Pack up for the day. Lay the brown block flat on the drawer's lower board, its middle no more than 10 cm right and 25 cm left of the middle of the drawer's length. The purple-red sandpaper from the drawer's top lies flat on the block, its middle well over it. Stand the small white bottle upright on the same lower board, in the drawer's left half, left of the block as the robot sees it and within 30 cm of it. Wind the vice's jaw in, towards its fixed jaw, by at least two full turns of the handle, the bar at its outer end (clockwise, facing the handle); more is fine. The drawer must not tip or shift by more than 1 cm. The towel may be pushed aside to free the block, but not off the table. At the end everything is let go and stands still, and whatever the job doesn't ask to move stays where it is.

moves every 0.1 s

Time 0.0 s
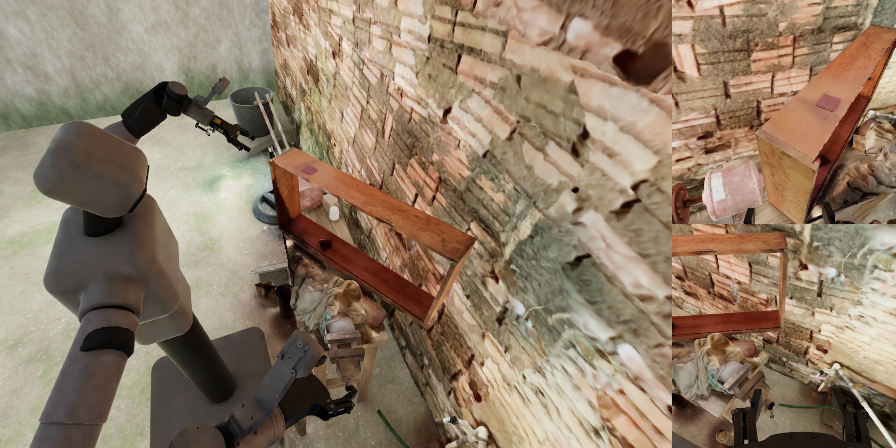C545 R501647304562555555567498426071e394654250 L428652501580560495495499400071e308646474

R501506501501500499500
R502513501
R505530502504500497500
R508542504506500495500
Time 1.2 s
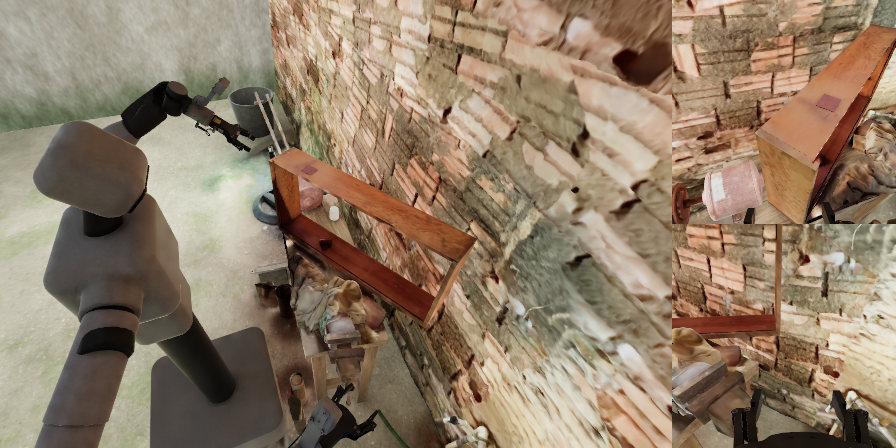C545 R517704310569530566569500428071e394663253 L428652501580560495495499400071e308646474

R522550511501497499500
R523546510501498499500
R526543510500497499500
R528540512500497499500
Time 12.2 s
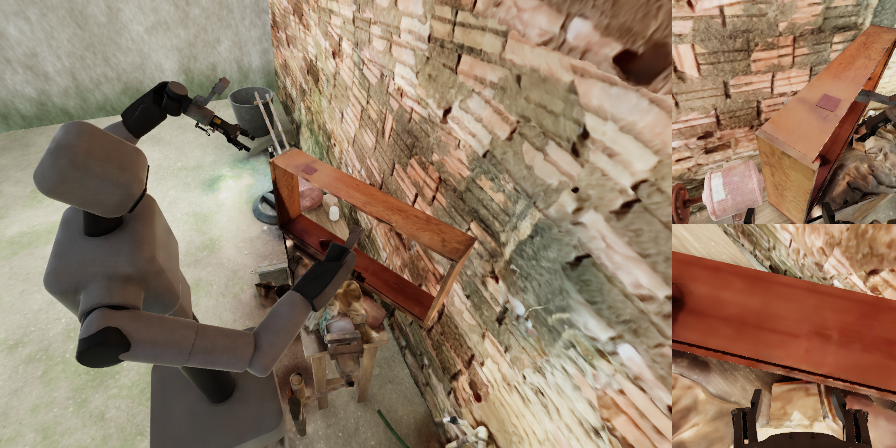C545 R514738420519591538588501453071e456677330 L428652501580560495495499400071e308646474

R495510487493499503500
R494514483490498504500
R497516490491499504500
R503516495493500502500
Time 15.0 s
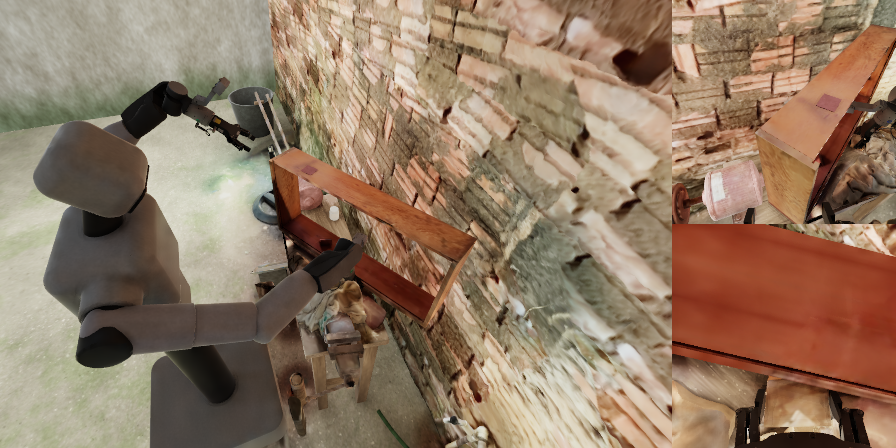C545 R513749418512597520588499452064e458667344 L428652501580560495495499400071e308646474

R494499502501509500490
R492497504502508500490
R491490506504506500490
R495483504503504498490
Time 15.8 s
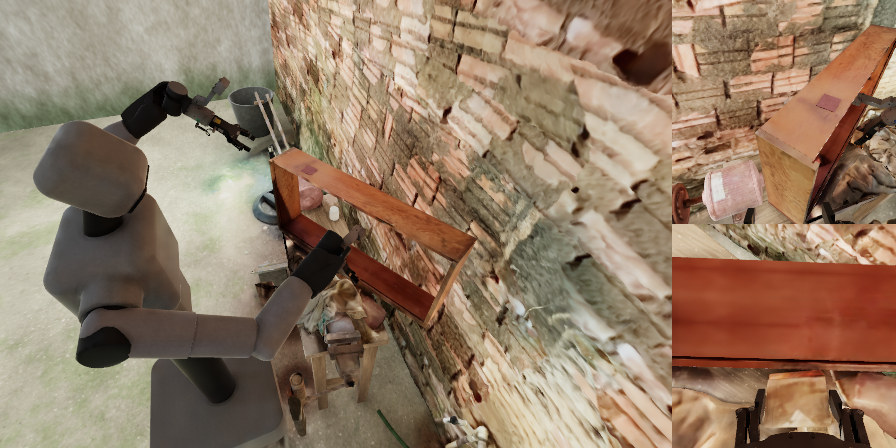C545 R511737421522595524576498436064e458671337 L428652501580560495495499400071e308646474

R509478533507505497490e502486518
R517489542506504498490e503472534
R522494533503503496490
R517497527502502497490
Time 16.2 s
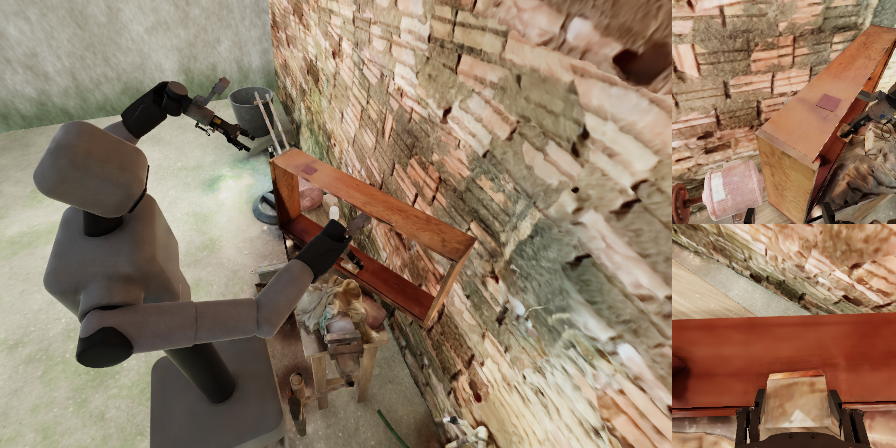C545 R517735434527592529573501431064e458665347 L428652501580560495495499400071e308646474

R508504517
R504507510
R502508505
R500507504
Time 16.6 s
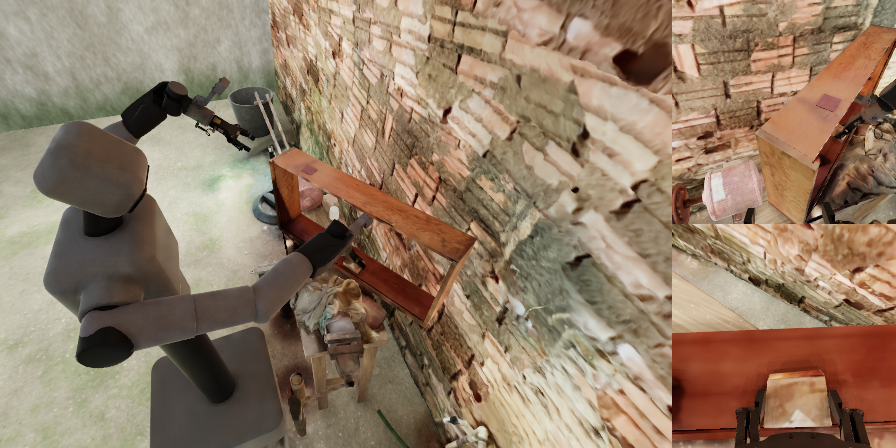C545 R519739437528592529572500431064e455662354 L428652501580560495495499400071e308646474

R500503504
R498501502
R498500502e502497498
R498500502
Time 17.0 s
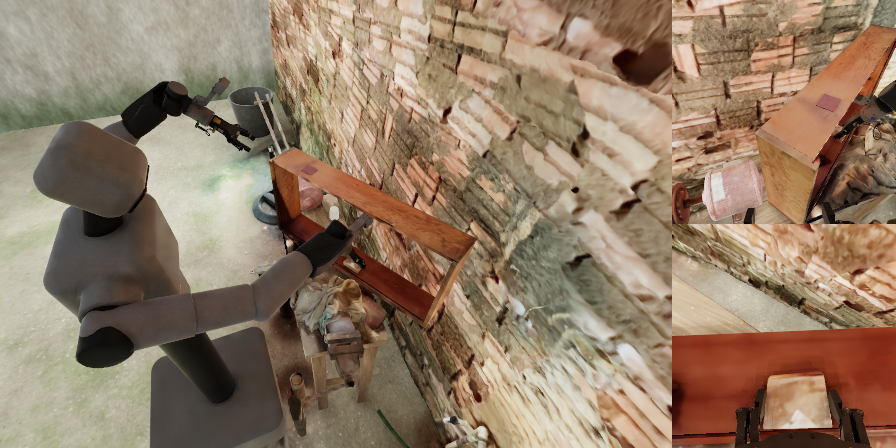C545 R519739438528591529572500431064e455662354 L428652501580560495495499400071e308646474

hold
hold
hold
R499500501500500500514
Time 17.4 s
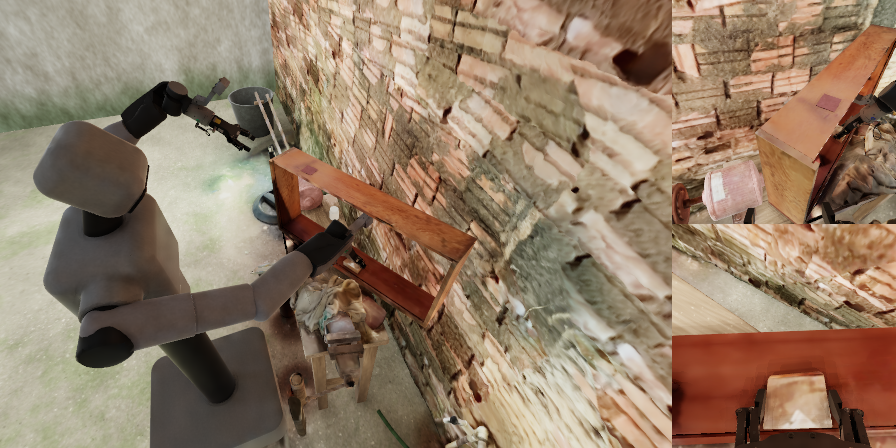C545 R519739438528591529572500431064e455662354 L428652501580560495495499400071e308646474

R499500501500500500508
R499500501501500500507
hold
hold
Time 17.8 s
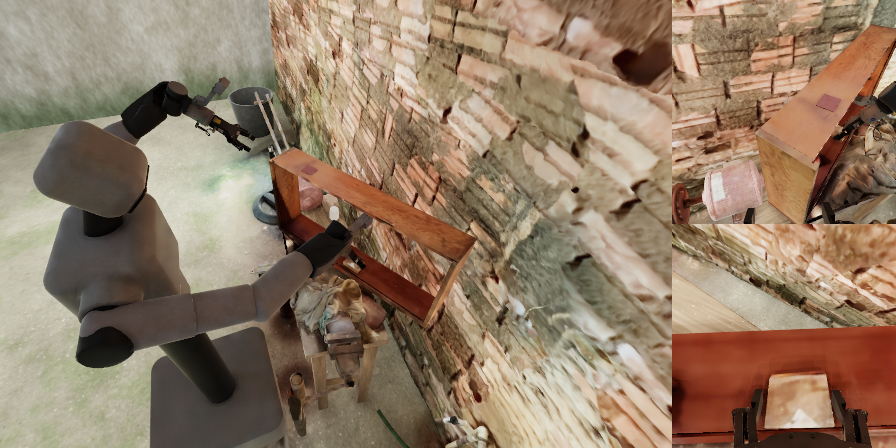C545 R518739438528592529572500431070e456662354 L428652501580560495495499400071e308646474

hold
hold
R499493498
R497488496
R493479493
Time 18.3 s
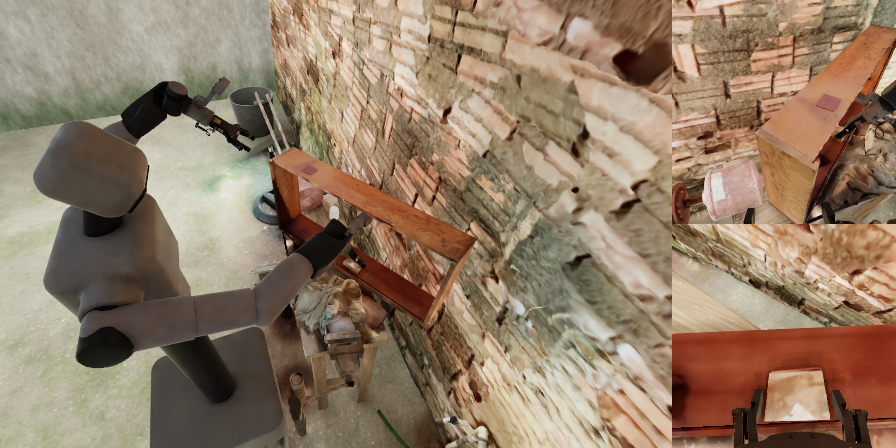C545 R518736437528591529572500431070e457663350 L428652501580560495495499400071e308646474

R490471490501500499500
R491471489505499496500
R491477488508499494500e511508454
R491483483510499492500e509508448
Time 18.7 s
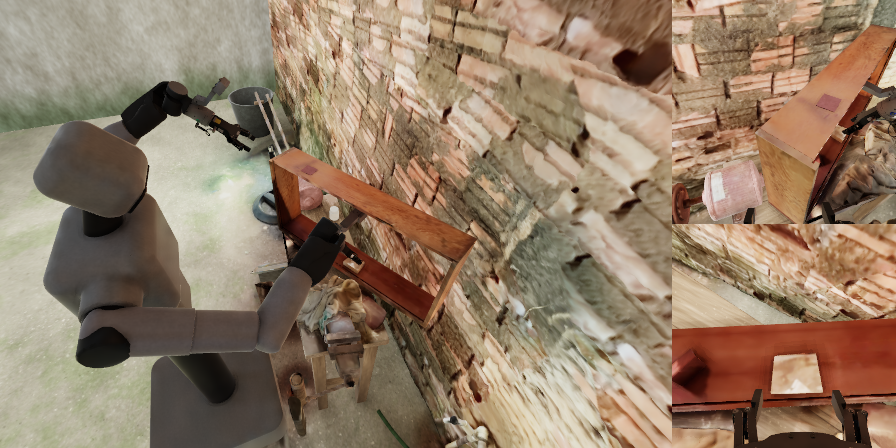C545 R514724433534586537572501431070e461666334 L428652501580560495495499400071e308646474

R492485479510498489500
R489486473511498489500
R487486469511499490500
R486487456511500490500
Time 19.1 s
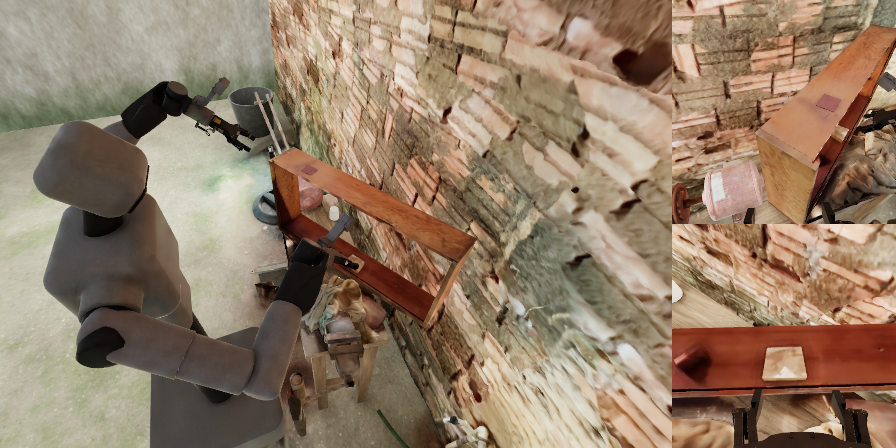C545 R510717422547572551573500432070e459670311 L428652501580560495495499400071e308646474

R484487447510500491500
R483492439507501494500
R484494438505502496500e468497434
R486496444503502497500e468495444
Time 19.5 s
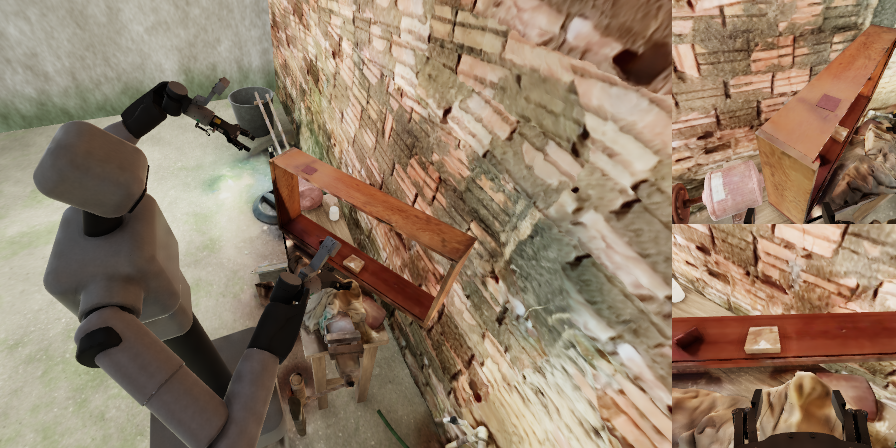C545 R505712403554562557573501431070e451670287 L428652501580560495495499400071e308646474

R487498451502501498500
R491499467501501498500
R496500478501501498500
R497500491
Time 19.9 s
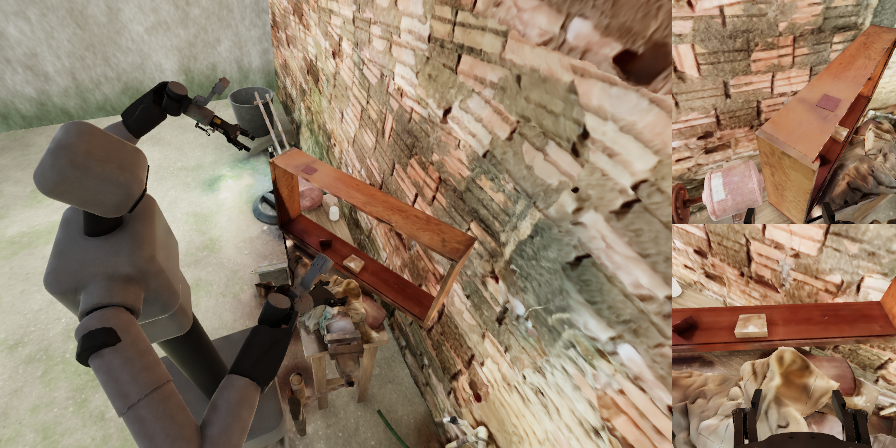C545 R501711388556559558572501430070e442666273 L428652501580560495495499400071e308646474

R499501496
hold
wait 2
L499505497500500498500
L498511494500500497500
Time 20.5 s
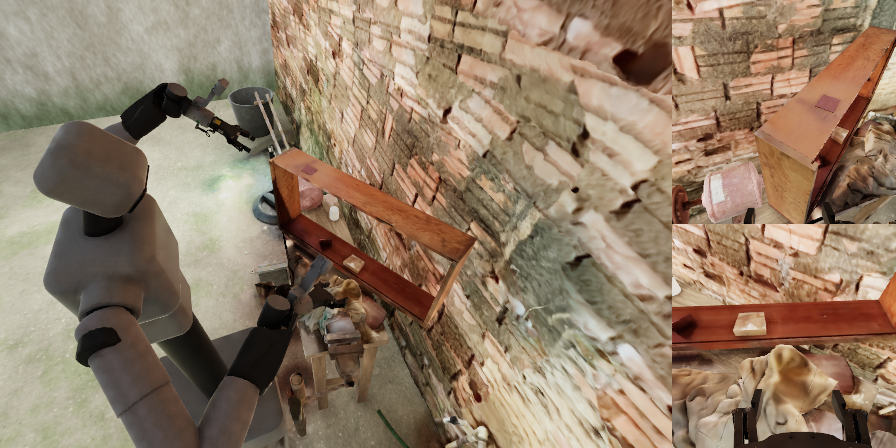C545 R501711388556559558572501430070e442665272 L428653501581558495494499400071e306647472

L494525488500499494500
L491534482500499490500
L488545476498499489500
L488550474498499488500e477528444
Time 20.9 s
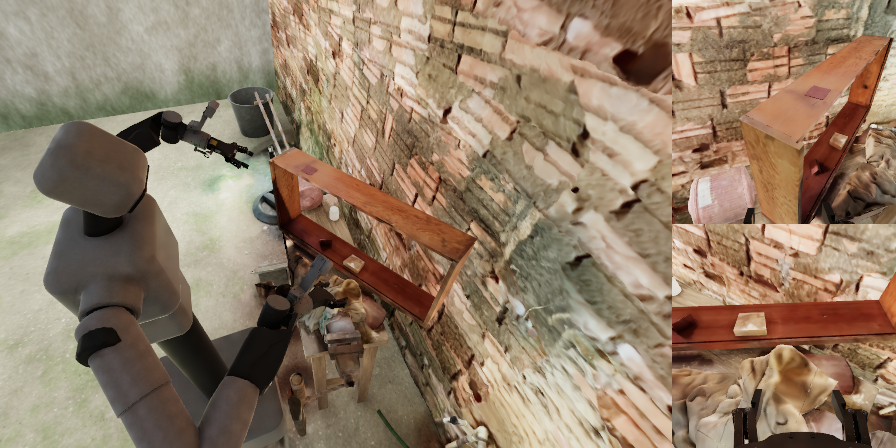C545 R501711388556559558572501430070e442665272 L425667494589546496495501400071e297654457

L492553470498499488500e484527445
L497553467497498487500
L505552467497497490500
L512551466497496493500
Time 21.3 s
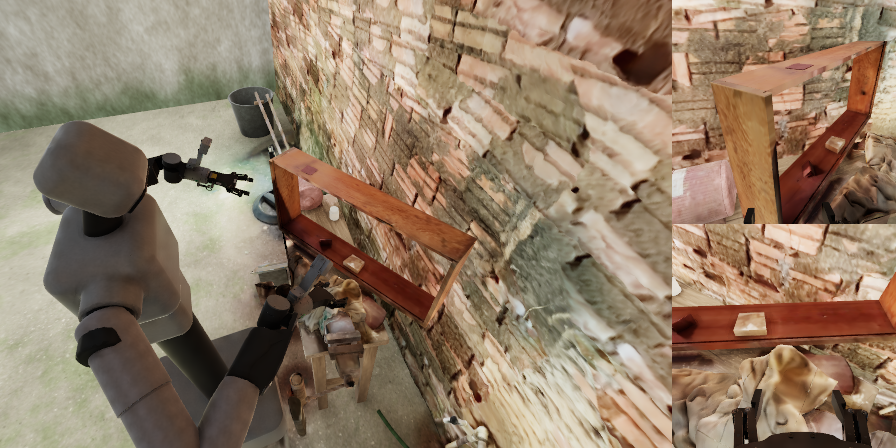C545 R501711388556559558572500430070e442665272 L425688483595532500499502400071e293662440

L523546465498495496500
L529544465497494499500
L537538464498495500500
L542534465498495502500
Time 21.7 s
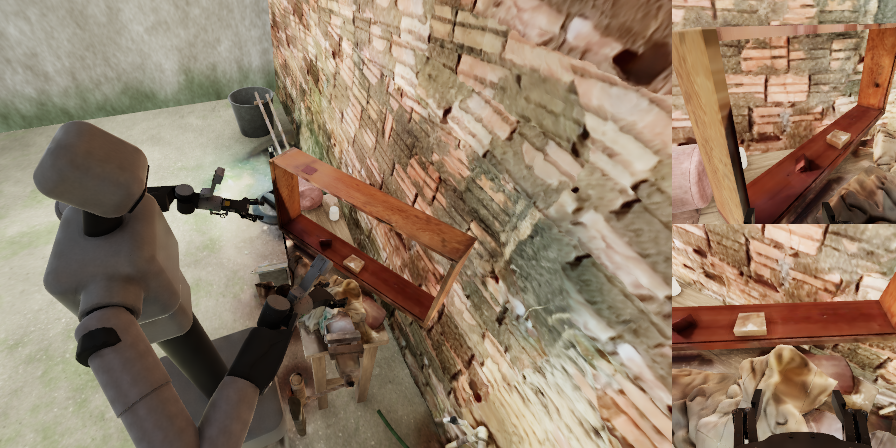C545 R501711388556559558572500430070e442665272 L436707471594532510510501400071e298672440

L545533468498494503500
L547532471498493503500
L551531486497488504500
L554528501496484505500
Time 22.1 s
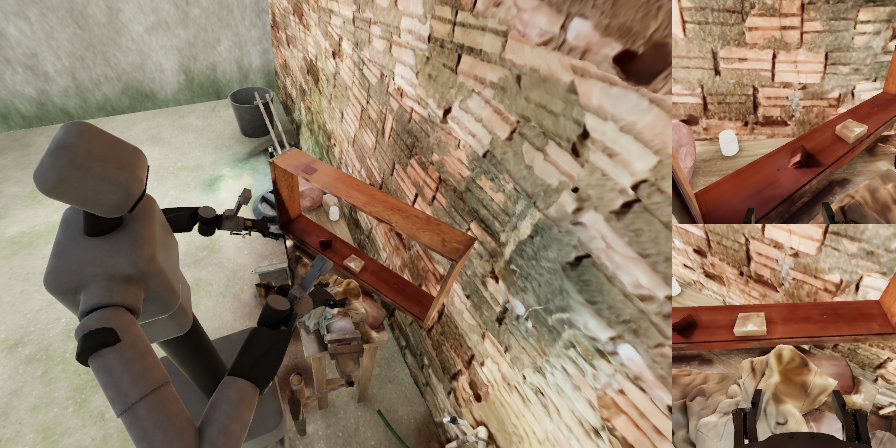C545 R501711388556559558572500430070e442665272 L454722464588540524526501403071e316692440

L553520522496481505500
L550514538495478505500
L546510549496477505500
L545509550495477505500
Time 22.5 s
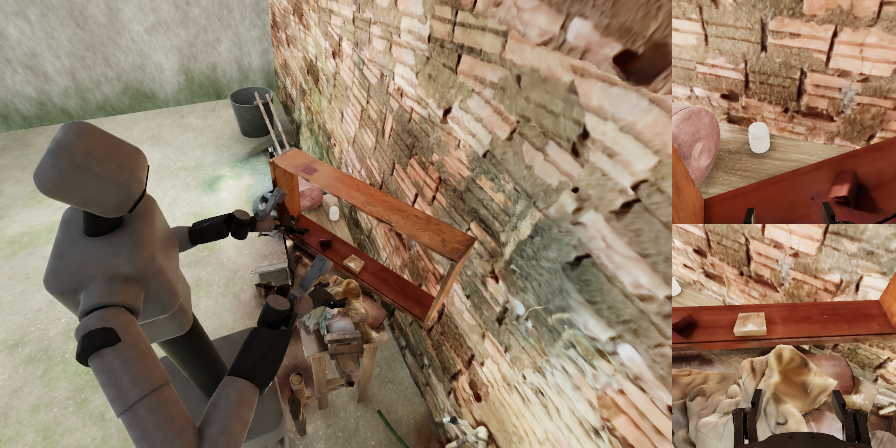C545 R501711388556559558572500430070e442665272 L472730480572550548555500417071e346707433

L543509549496480504500
L542509546497484503500
L537509542498490503500e555492521
L534509537499494501500e543488527
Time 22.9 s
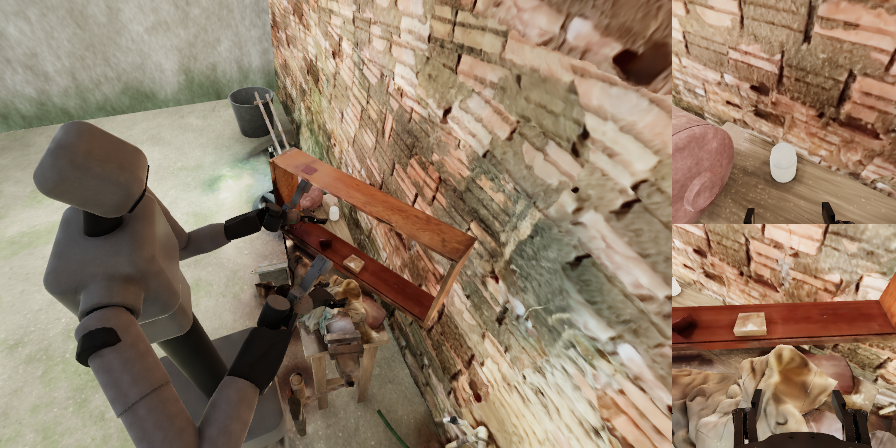C545 R501711388556559558572500430070e442665272 L486735496560556558570499429071e371708434

L523505529501497501500
L515504516
L508501507
L503500502
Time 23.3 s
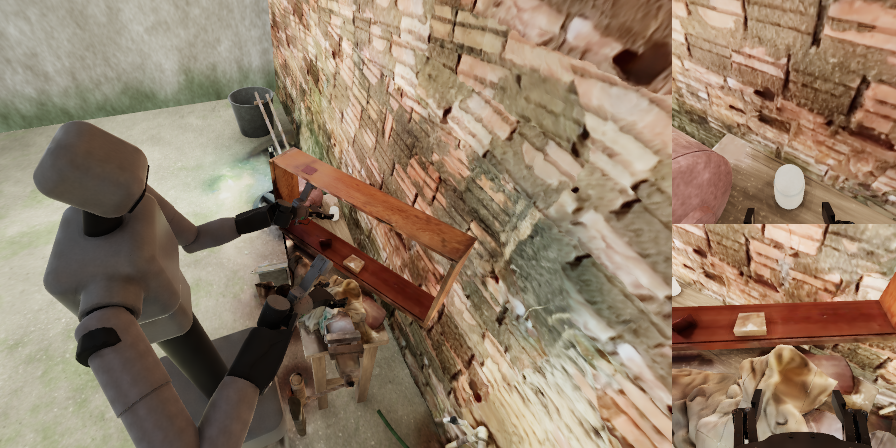C545 R501711388556559558572500430070e442665272 L492736504557556560572500431071e379705439

hold
hold
L504502503
L508506506500501500500
L512510510500502500500
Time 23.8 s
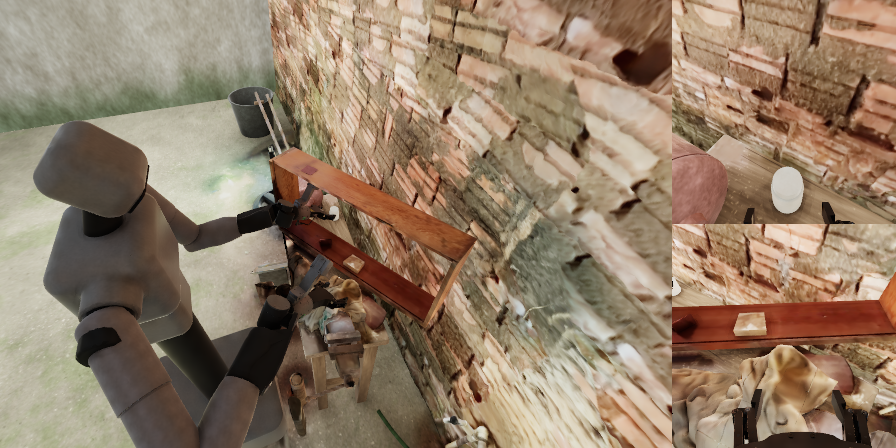C545 R501711388556559558572500430070e442665272 L495738505558556559571500430071e381704440

L514513514
L514515515
L513514514
L511511512e511491512
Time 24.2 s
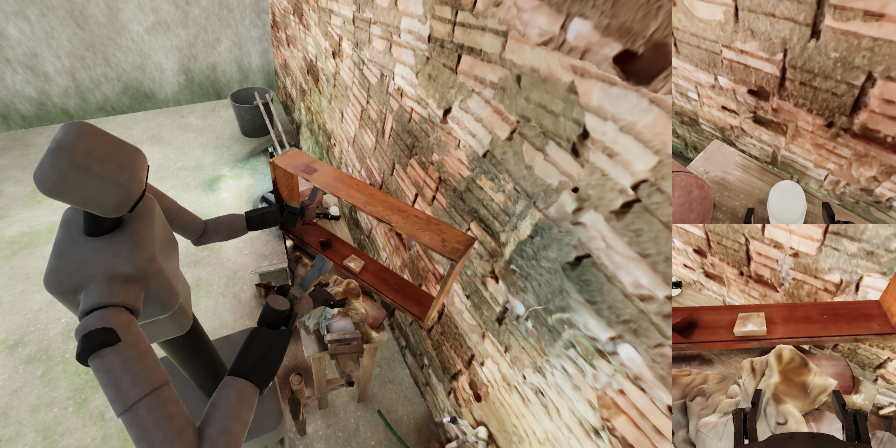C545 R501711388556559558572500430070e442665272 L499744510559556558571500429071e386701444

L508508510e509492511
L504504506501500500460
L502501502500501500460
L501500500500501500460
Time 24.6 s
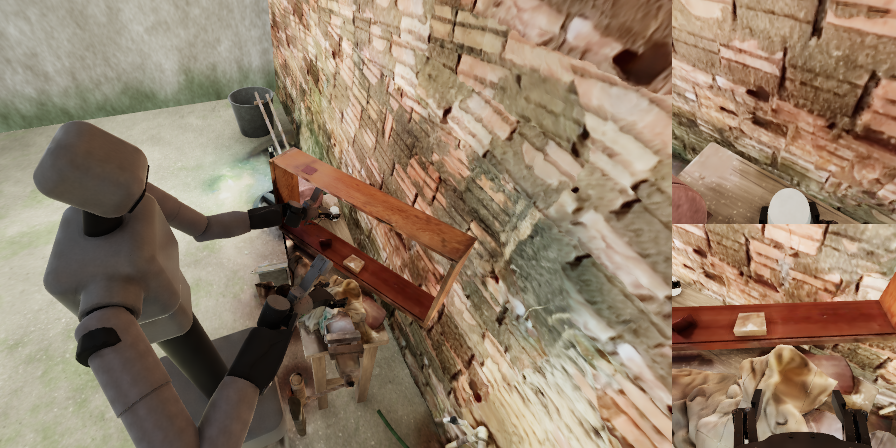C545 R501711388556559558572500430070e442665272 L502746512559556558570500429042e388699446

L500499501500500500460
L500499500500500500460
L500500500500500500460
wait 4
L499493499
